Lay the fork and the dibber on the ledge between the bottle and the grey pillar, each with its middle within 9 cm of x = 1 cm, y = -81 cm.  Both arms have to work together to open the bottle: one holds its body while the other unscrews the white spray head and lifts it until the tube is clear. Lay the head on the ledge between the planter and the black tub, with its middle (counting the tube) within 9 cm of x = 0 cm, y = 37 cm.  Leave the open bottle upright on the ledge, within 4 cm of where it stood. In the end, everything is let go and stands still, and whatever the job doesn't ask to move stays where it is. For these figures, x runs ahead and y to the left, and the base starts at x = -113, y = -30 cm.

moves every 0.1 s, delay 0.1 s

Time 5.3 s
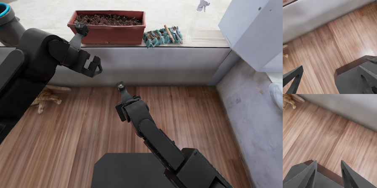C559 R482633311473582551588500547043e552613236 L451593333521588543590500456099e389577259

B520495496
B520495496
B520495495
B520495495
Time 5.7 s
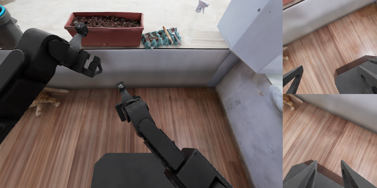C559 R486629310472582551588500548043e557609236 L455589331520588543590500457099e393573256

B520495495
B520495496
B520495496
B520495496
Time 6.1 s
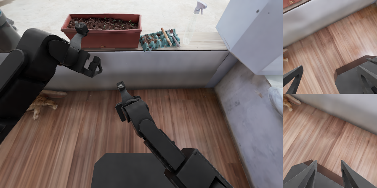C560 R485634315473582551588500548043e555614241 L454594336521588543590500457099e392579262

B520495496
B520495495
B520496495
B520496495
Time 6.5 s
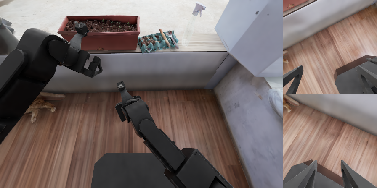C559 R480629311472582551588500548043e551609237 L449589332520588543590500457099e388574258

B520496496
B519495496
B519495496
B520495496
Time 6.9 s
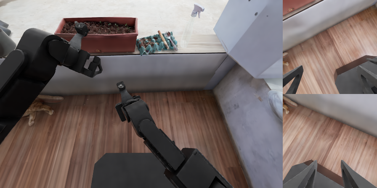C560 R485633309472582550588500548043e556612235 L454592330520588543591500458099e393577255

B520495495
B520495495
B520495495
B520495495
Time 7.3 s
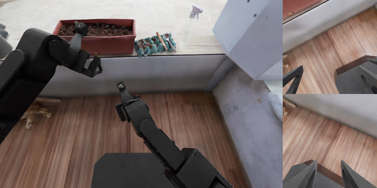C559 R484630312472582551588500548043e555609239 L452589333520588543591500457099e391574259

B520495496
B520495496
B520495496
B520495495
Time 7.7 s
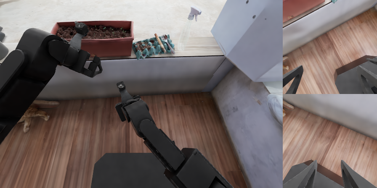C559 R482629312473582551588500548043e553609238 L451589333521588543590500457099e390574259

B520495495
B520495496
B520495496
B520495496
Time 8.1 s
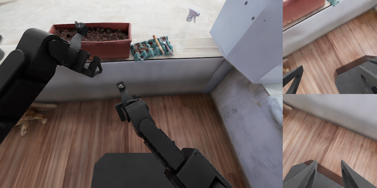C561 R484630308473582551588500547043e555610234 L453590330521588543590500457099e392574256

B520495495
B520495495
B520496495
B520496495
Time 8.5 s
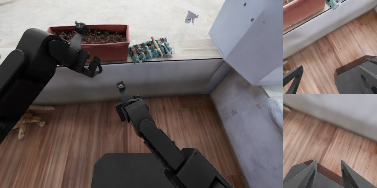C559 R481628310472582551588500548043e552607236 L450588331520588543590500457099e389572256

B520496496
B520495496
B520495496
B520495496
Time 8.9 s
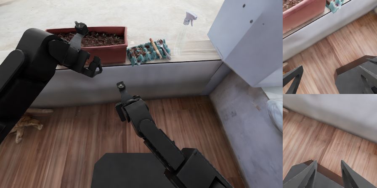C559 R485629313472582551588500548043e556609240 L453589334520588543591500458099e393574260

B520495495
B520495495
B520495496
B520495496
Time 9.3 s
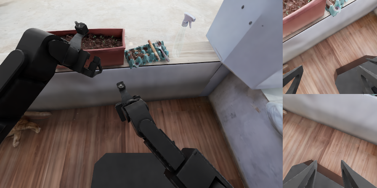C560 R483630311473582551588500548043e553610237 L452590332521588543590500457099e390574258

B520495496
B520495495
B520495495
B520495495
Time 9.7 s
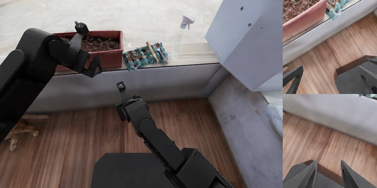C560 R484630307472582551588500548043e554610233 L452590328521588543590500457099e391574254

B520495496
B520495496
B520496496
B520496495
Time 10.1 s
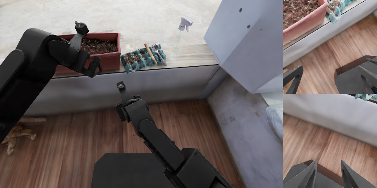C560 R491628311473582551588500547043e561608237 L460588332521588543590500457099e398572258

B520496495
B520495495
B520495496
B520495496
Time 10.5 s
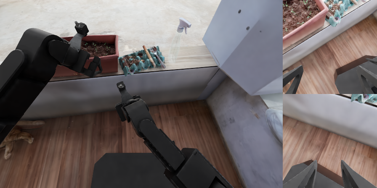C559 R485630311473582551588500548043e556609237 L454590332521588543590500457099e392574258

B520495496
B520495496
B520495495
B520495495
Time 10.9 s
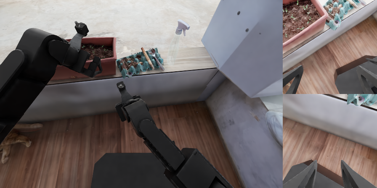C560 R482631312472582550587500548043e553610239 L450590334520588543591500458099e390575259

B520495495
B520495496
B520495496
B520495496
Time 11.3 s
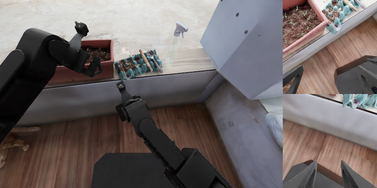C559 R483625311472582550587500549043e554604238 L451585332520588543591500458099e391569257

B520495495
B520496495
B520496495
B520496496
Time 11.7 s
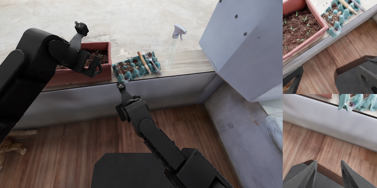C559 R485628313473582551588500547043e555608238 L454588334521588543590500456099e392573261

B520495496
B520495496
B520495495
B520495495
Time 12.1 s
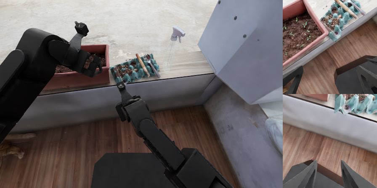C560 R484630310473582551588500548043e555610236 L453590332521588543590500457099e391574258

B520495495
B520495495
B520495496
B520495496
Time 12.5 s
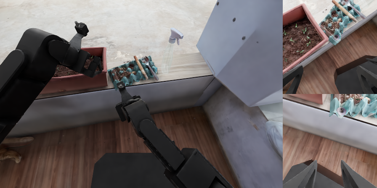C559 R485629306472582551588500548043e556609232 L454589328521588543590500457099e392573253

B520495496
B520496495
B520496495
B520496496
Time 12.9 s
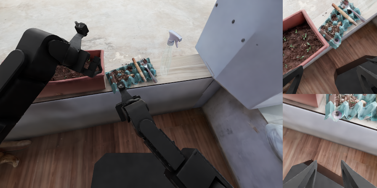C560 R488635314473582551588500548043e558614240 L457594336521588543590500457099e395579261

B520495496
B520495496
B520495495
B520495495
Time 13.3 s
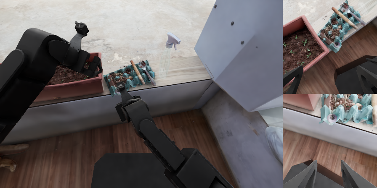C559 R481631312472582551588500548043e552611239 L450591333520588543591500457099e389575259

B520495495
B520495496
B520495496
B520495496
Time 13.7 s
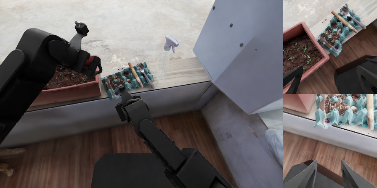C560 R484630310473582551588500547043e553609235 L453589332521588543590500456099e391574258

B520496495
B520496495
B520496495
B521495495
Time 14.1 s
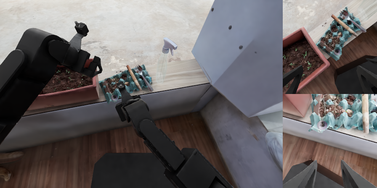C559 R485630313473582551588500547043e555610239 L453590335521588543590500457099e392574261

B521495496
B521495496
B520495496
B520495495
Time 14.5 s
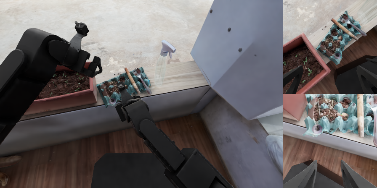C560 R485630310472582551588500548043e556609236 L454590331521588543590500457099e393574257

B520495495
B520495496
B520495496
B520496496
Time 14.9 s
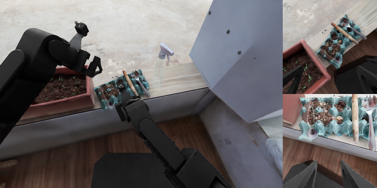C560 R483626313472582550587500549043e554605240 L452585334520588543591500458099e391570260

B520496495
B520496495
B520495495
B520495495
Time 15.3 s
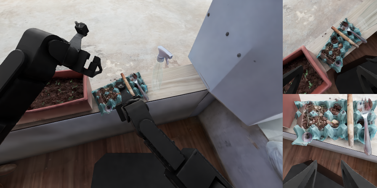C560 R485630312473582551588500547043e555610238 L454590333521588543590500456099e392575260

B520495496
B520495496
B520495496
B520495496
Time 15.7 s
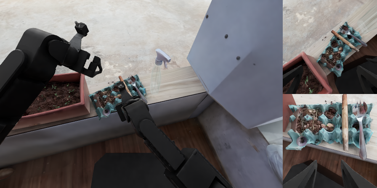C560 R487628309473582551588500548043e557608235 L455588331521588543590500457099e394573257

B521495495
B521496495
B521496495
B520496496
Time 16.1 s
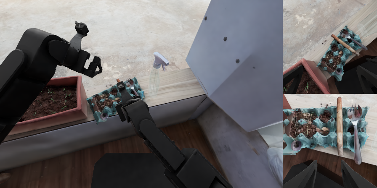C559 R483631317472582550588500548043e554610244 L452590338520588543591500458099e391575264

B520495496
B515496497
B510497498
B506498499
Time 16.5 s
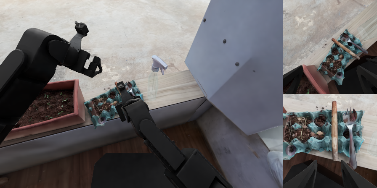C560 R485634312472582551588500548043e556613238 L454594333520588543590500457099e393578259

hold
hold
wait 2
R503513504
R505524508
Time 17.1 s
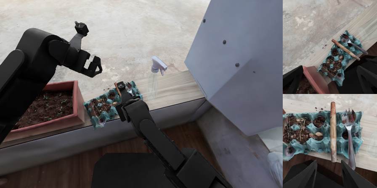C559 R484625313472581551588500548043e555604239 L453584335521588543590500457099e391569260

R508526505
R510524507
R505519508e509498512
R504518508e508498514
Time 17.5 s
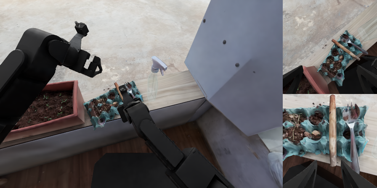C559 R484633315471581550588502547043e556604240 L453584335521588543590500457099e391569260

R504516507
R501514502
R499512500
R499509501
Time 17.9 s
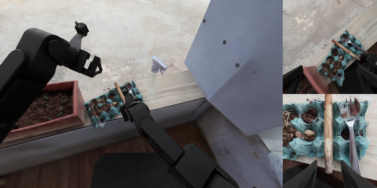C559 R486638317473582551588500547043e558603243 L453584335521588543590500457099e391569260

R499508502e504498509
R499508503e505498511
R500506504
R503506501
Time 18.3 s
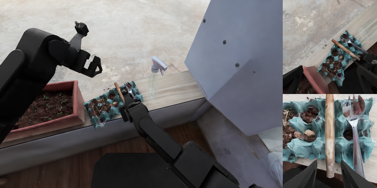C559 R484640318472582551588501547043e558603245 L453584335521588543590500457099e391569260

R502504500
R501503500
R501502500
R501502500
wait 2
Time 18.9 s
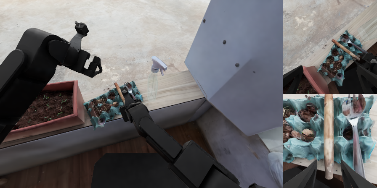C559 R485641318472582550588501547043e558603245 L453584335521588543590500457099e391569260

hold
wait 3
R500500500500500500460
R500500500500500500460
R500500500500500500471
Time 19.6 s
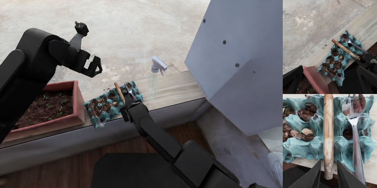C559 R485642318473582550588500548022e559603246 L453584335521588543590500457099e391569260

R500500500500500500485
R500500500500500500485
R500500500500500500485
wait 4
R503486495 L505496500498502501500
R505472489 L510492499497504501500
R504472491 L512490502500503500500e496483517
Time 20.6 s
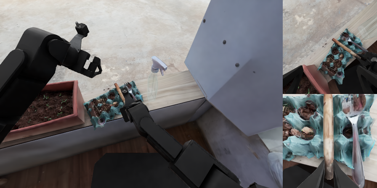C559 R486640317474583549588500548015e559603245 L453584334520589541590500456099e391568262

R504475483503500503490 L515491501499504500500e495480519
R508479472 L512491497498506504500
R512479465501501501490 L511486499499505503500
R507484478 L510491499499504502500e494476516
